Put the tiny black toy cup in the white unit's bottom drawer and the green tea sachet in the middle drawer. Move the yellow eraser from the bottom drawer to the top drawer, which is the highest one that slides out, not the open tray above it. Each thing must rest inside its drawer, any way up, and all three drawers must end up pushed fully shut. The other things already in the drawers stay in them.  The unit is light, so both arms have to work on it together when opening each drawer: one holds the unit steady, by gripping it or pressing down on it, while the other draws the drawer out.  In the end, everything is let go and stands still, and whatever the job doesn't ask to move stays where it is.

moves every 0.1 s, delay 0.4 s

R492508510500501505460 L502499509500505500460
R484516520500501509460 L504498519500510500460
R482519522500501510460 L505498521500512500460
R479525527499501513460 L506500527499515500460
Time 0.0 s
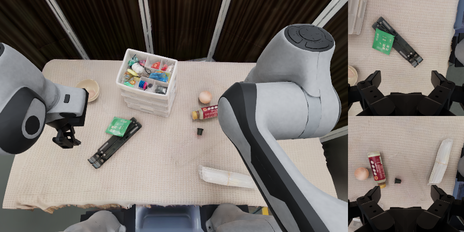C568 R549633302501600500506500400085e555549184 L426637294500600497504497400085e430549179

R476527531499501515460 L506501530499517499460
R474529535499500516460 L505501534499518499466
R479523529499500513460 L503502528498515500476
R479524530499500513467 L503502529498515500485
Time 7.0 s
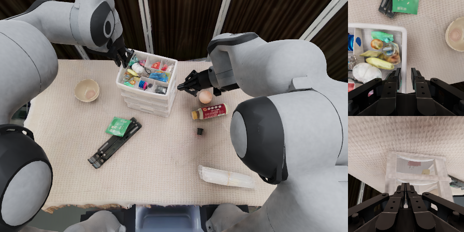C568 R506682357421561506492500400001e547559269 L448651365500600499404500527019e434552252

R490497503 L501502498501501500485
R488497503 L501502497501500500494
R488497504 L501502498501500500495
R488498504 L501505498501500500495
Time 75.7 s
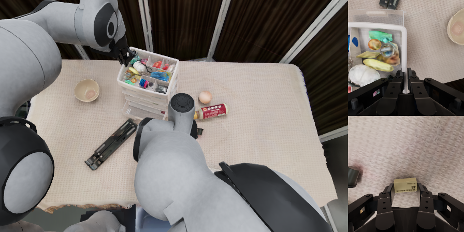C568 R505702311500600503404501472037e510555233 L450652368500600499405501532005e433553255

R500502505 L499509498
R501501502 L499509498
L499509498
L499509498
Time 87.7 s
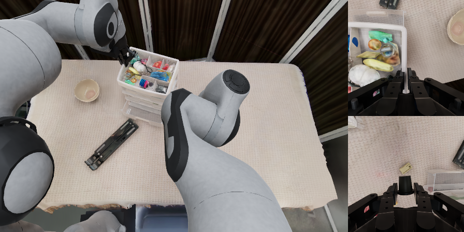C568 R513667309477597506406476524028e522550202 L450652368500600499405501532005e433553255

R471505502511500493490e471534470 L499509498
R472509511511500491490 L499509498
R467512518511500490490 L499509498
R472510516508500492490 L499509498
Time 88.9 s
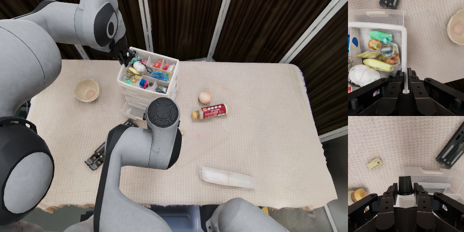C568 R486672314493596528402488517028e502567190 L450652368500600499405501532005e433553255

R483526527498497491490 L499509498
R490521518498498492490 L499509498
R495517509498499494490 L499509498
R500513502498499495490 L499509498
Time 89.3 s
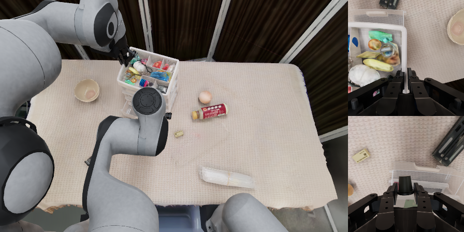C568 R479677322497596527401493514028e495570199 L450652368500600499405501532005e433553255

R502512498498499495490 L499509498
R504519500498499496490 L499509498
R505528502498500496490 L499509498
R505532504498500496490 L499509498
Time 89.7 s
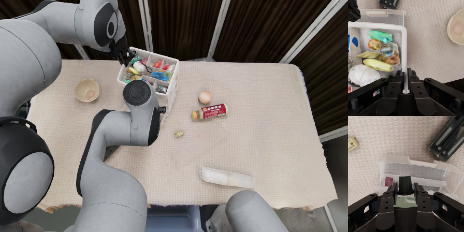C568 R475680328499596527401496512028e490573206 L450652368500600499405501532005e433553255

R505533506 L499509498
R503530506e487515514 L499509498
R502529506e489514513 L499509498
R501526505 L499509498
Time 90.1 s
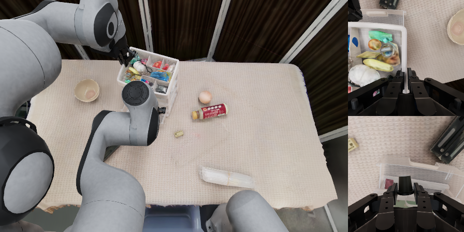C568 R475683328501597525401498512028e489575207 L450652368500600499405501532005e433553255

R501524504 L499509498
R501522503 L499509498
R501522503502497500490 L499509498
R502518503502497500490 L499509498
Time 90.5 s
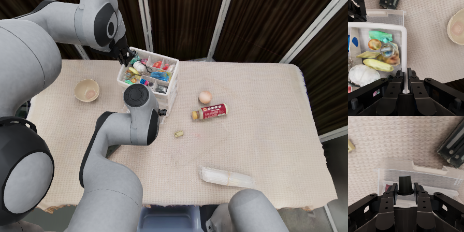C568 R476691329503597523401500513028e486578211 L450652368500600499405501532005e433553255

R502513503501497499490 L499509498
R503509503 L499509498
R502507504 L499509498
R502507503501498499514 L499509498
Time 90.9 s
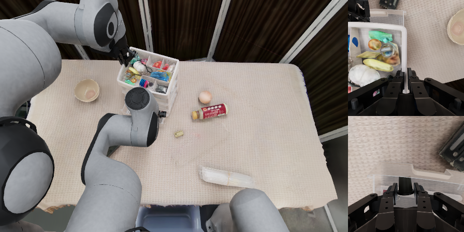C568 R476695329503597524401499514028e485579213 L450652368500600499405501532005e433553255

R503507502501498499512 L499509498
R503507502501498499512 L499509498
R502505502501498499506 L499509498
R501503502 L499509498
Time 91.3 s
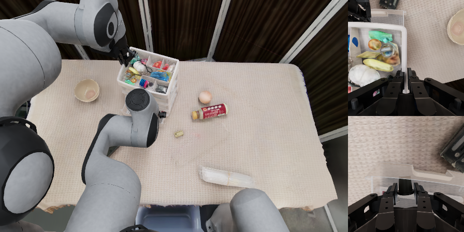C568 R476697329503597524401499514028e484580213 L450652368500600499405501532005e433553255

L499509498
L499509498
L499509498
L499509498
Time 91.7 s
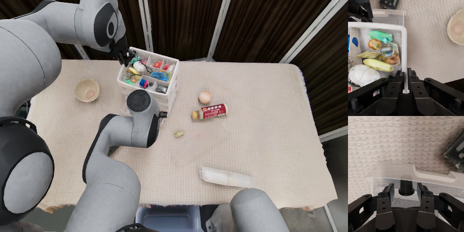C568 R476698330503597525401500512040e483582213 L450652368500600499405501532005e433553255

L499509498
L499509498
R500489498 L499509498
R500479498 L499509498
R500468497 L499509498
R499460494 L499509498
R498459487 L499509498
R499462481497502501500e523470482 L499509498
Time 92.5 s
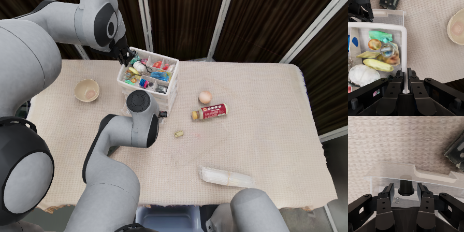C568 R476698330503597525401500511040e483582213 L450652368500600499405501532005e433553255

R500473481496503501500e520474487 L499509498
R502483483496503501500 L499509498
R503492484496503501500 L499509498
R505495486496503501500 L499509498
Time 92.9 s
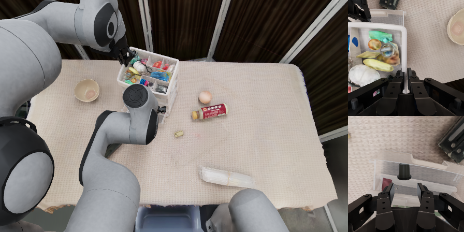C568 R475689332503596528400501509040e485580210 L450652368500600499405501532005e433553255

R504496487496503500500 L499509498
R503495488496503500500 L499509498
R501495489497502501500 L499509498
R500496492 L499509498
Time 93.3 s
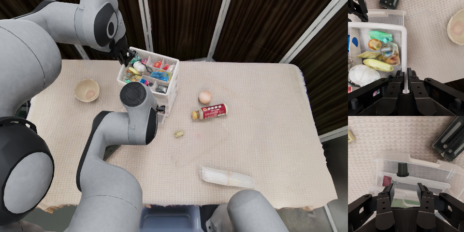C568 R475684331503596528400500509040e487576208 L450652368500600499405501532005e433553255

R500498495 L499509498
R501499498 L499509498
L499509498
R500500502 L499509498
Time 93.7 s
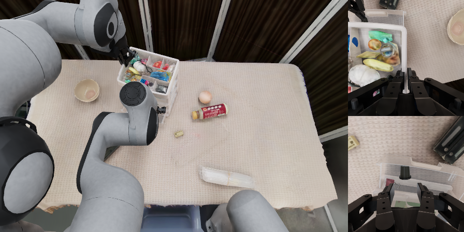C568 R475684329503597526401500511040e488575208 L450652368500600499405501532005e433553255

R500500502 L499509498
R500501502 L499509498
R500501502 L499509498
R500501502 L499509498
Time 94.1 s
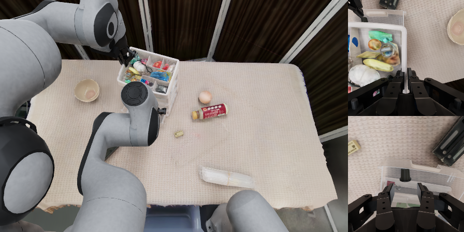C568 R476683327502597524401499512040e490573207 L450652368500600499405501532005e433553255

R500501502 L499509498
R500501502 L499509498
R500501502 L499509498
R501499498502496504460 L499509498
R502497494504493508460 L499509498
R502494488506489514463 L499509498
R503493479507487519473 L499509498
R499495466505489524482 L499509498
R495497456502493527493 L499509498
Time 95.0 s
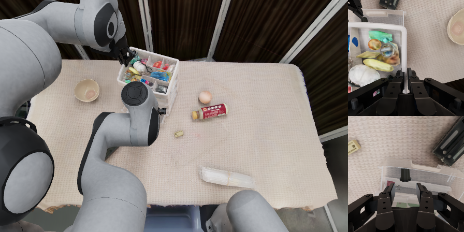C568 R476683328501597525401499511032e491572207 L450652368500600499405501532005e433553255

R489503448498499528500 L499509498
R485507445496504526500e561454531 L499509498
R488506457496504519500e546468526 L499509498
R489513464496510513499 L499509498
